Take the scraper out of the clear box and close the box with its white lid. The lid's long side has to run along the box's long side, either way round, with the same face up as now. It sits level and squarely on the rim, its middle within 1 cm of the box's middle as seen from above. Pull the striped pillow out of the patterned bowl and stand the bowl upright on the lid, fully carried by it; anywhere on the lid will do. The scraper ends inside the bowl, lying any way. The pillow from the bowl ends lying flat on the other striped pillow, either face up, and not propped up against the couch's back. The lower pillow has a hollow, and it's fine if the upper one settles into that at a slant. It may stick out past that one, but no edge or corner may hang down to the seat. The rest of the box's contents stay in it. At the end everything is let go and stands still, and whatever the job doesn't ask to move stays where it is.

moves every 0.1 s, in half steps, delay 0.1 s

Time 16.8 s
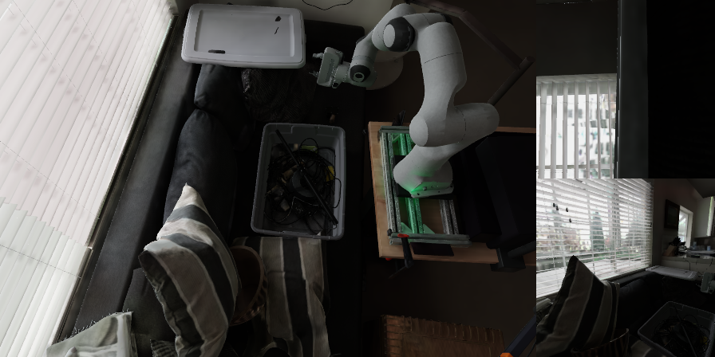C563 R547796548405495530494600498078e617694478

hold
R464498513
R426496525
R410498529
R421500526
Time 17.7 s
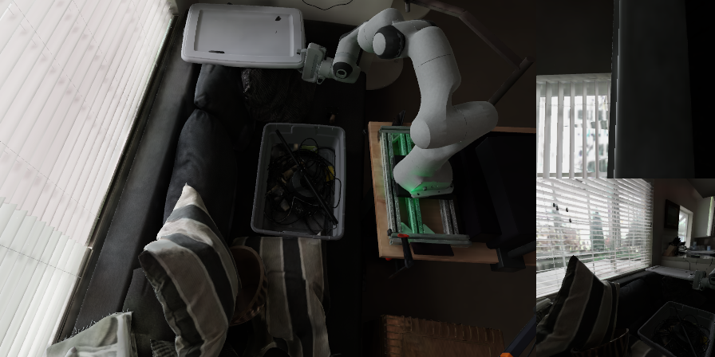C563 R529795554405495530494600498078e609700477

hold
hold
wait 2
R499500501500500500460
R499500501500500500460
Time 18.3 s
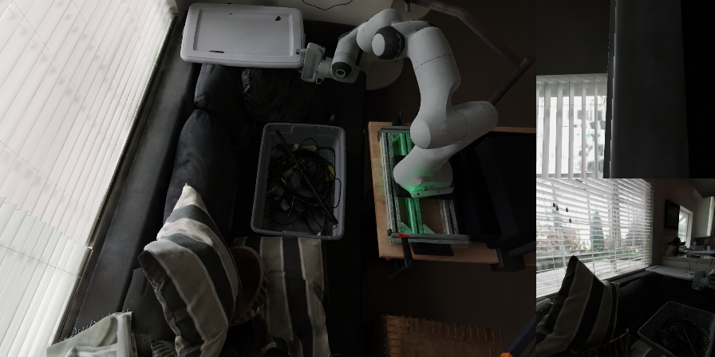C563 R528795555405495530494600498070e609700477

R499500501500500500460
R500500500500500500460
R500500500500500500481
R500500500500500500486
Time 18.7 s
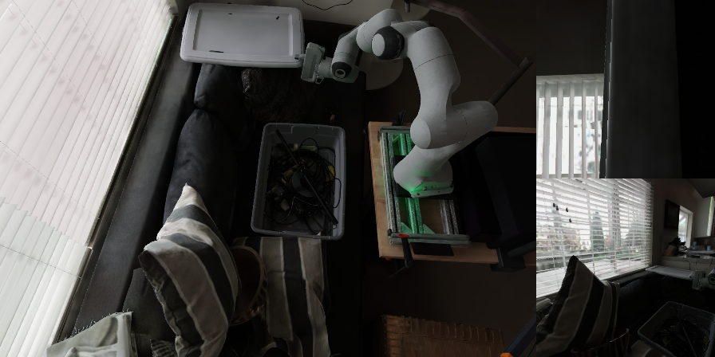C563 R528795555405495530494600498015e609700477

R500500500500500500486
R500500500500500500486
R501474499502500507490
R505448497506500514490
R508410494510500522490
R512396492513500525488
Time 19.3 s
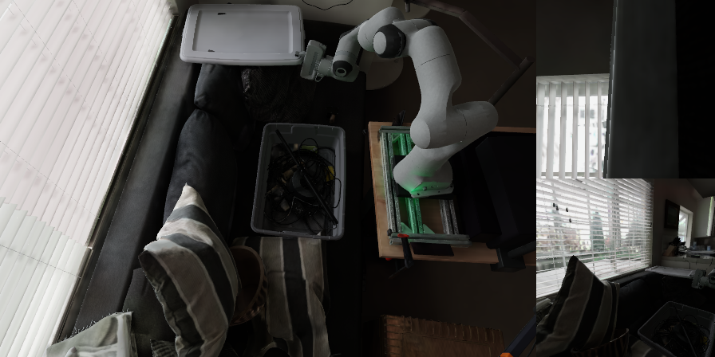C563 R528788555406487530487599501012e610698477

R516386482513498528490
R517384475513496530490
R527382446510484528488
R537386423507474522487
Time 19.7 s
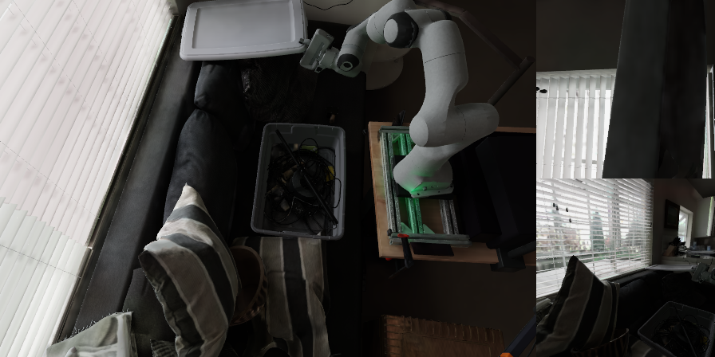C563 R531766551409468526469595507014e616687476

R555412399504460514487
R568432391503454508487
R576464399502448504490
R579476412500450506490
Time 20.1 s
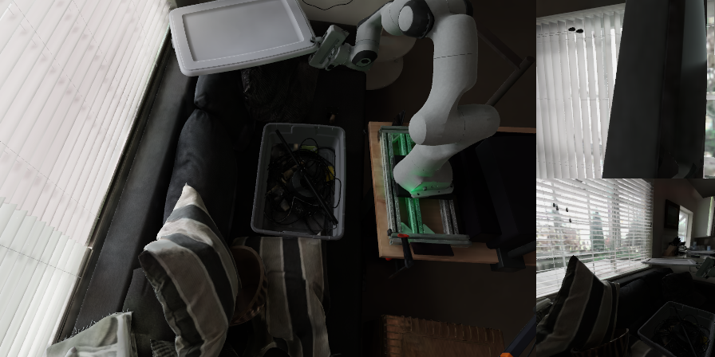C563 R541751532408461498461592499014e623675473

R579490426500450506490
R580498429500450506490
R577508429500450503490
R574510426499450504490
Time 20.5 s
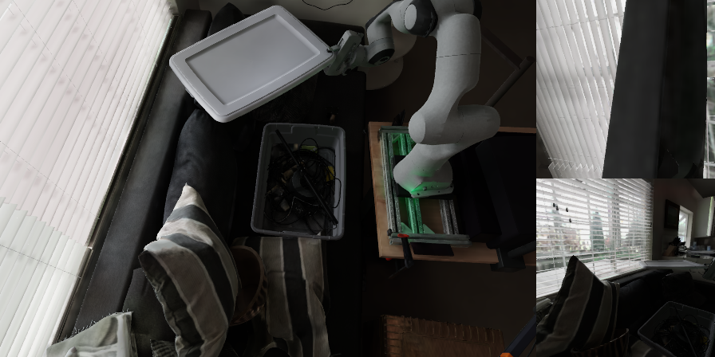C563 R557751516414461466464592485014e627674473

R569518422500450503490
R569524422502450504490
R565536418502452504490
R563540414500450503490
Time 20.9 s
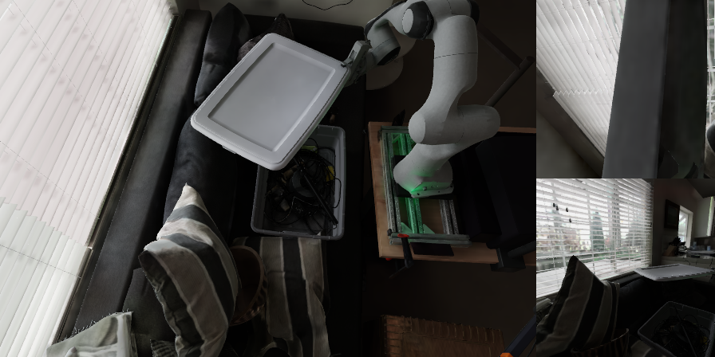C563 R571757500431462438473593474014e627680476

R559544413500450503490
R560542414502450504490
R535520451499472504490
R515500486497492503490
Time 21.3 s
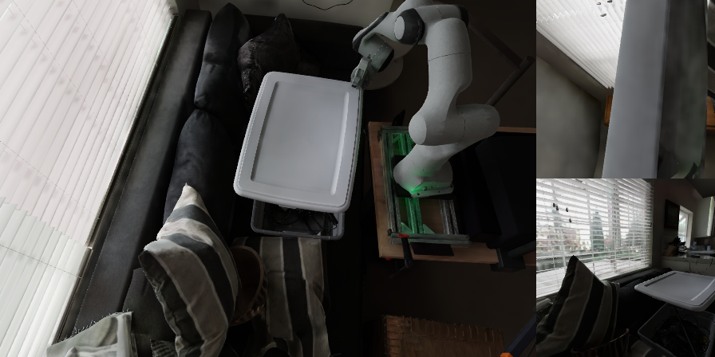C563 R582768483456464418484593467014e624686478

R502484510497504503490
R506484503
R503490494
R503492494
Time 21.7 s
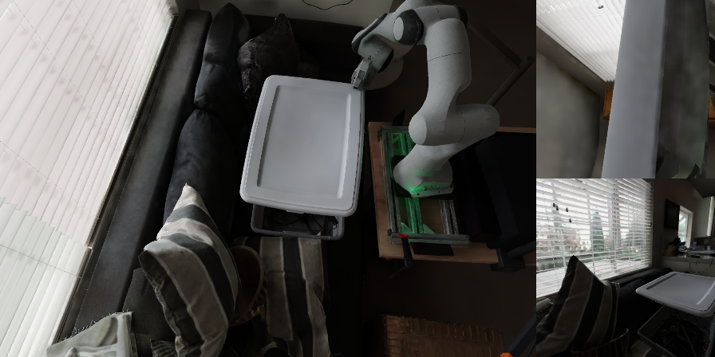C563 R583768483457464418484593467014e624687478

R503494500
R501496501
R501496501
hold
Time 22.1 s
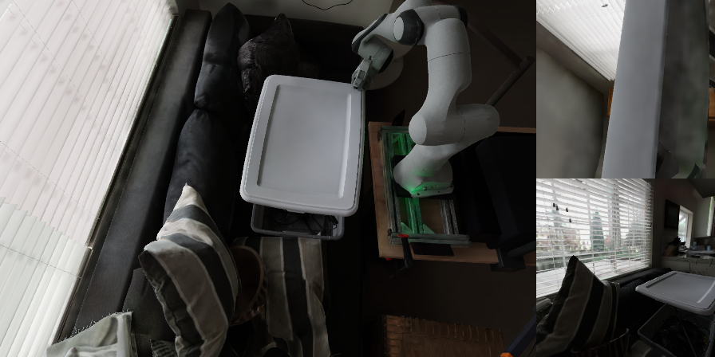C563 R583767483457462418483593466014e624687478

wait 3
R486528495504500493490
R471558490506498484490
R449598482510494474490
R439612481511492470490
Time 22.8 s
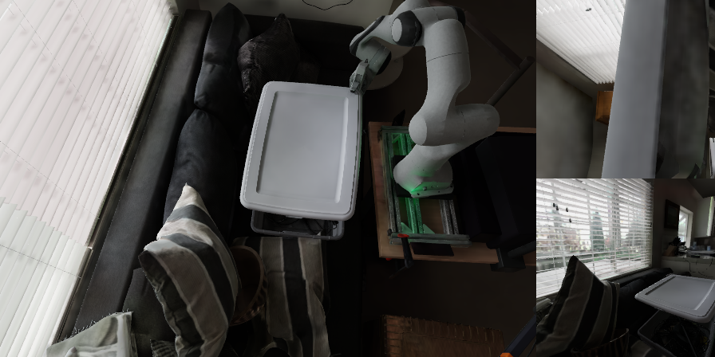C563 R580774481455468416491595469014e622689478

R447616487514494472490
R461608495513496477490
R493590507505498488490
R511580515503498497490
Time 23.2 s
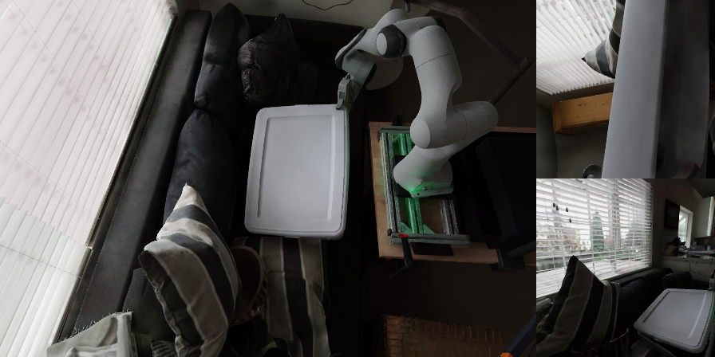C563 R570797478455484412509597478014e613700478

R520566520503498503490
R518560519506498503490
R518552510508498500490
R521550503513498498490
